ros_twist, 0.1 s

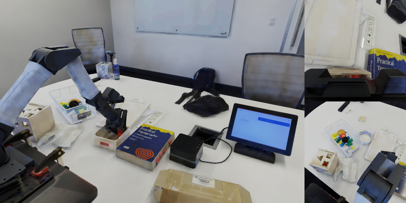R 477 -81 33, 57 -12 -82, 19 -94 27, 50. Camera -145 -630 615, 77 45 -44, 50 -86 0

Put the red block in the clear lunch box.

twist: {linear: {x: 0.000, y: 0.007, z: -0.012}, angular: {x: 0.06, y: 0.00, z: 0.04}}
gripper: {position: 0.051}
